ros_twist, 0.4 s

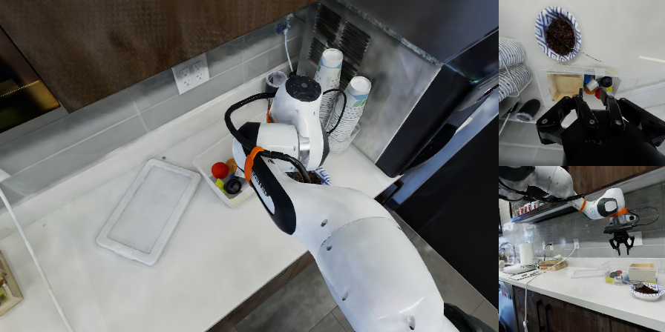R 704 -276 191, 24 0 -97, -11 99 -3, 45. Camera 360 50 911, 41 -32 -85, -60 -80 0

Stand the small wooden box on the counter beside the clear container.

twist: {linear: {x: 0.041, y: -0.015, z: -0.046}, angular: {x: 0.01, y: 0.01, z: -0.01}}
gripper: {position: 0.045}
